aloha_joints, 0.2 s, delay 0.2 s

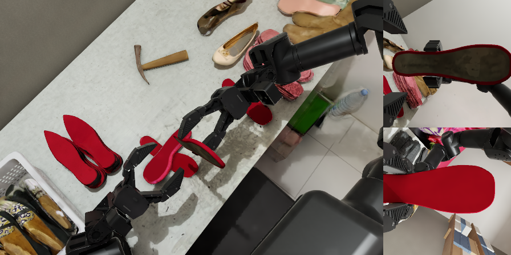R joints -87 -69 125 -107 -36 -56 18, 328 -44 308, 0 100 -1, 86 0 50, 51. L joints -10 41 -24 -109 23 -19 -56, 348 4 273, 4 -100 0, -87 -3 -49, 93. Camera 235 46 958, 18 -18 -97, -72 -69 0
[-0.179, 0.717, -0.423, -1.908, 0.402, -0.340, -0.975, 0.87, -1.511, -1.201, 2.180, -1.869, -0.630, -0.969, 0.317, 0.47]

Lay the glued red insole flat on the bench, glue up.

[-0.213, 0.661, -0.469, -1.916, 0.358, -0.299, -0.950, 0.74, -1.511, -1.201, 2.180, -1.869, -0.630, -0.969, 0.317, 0.36]
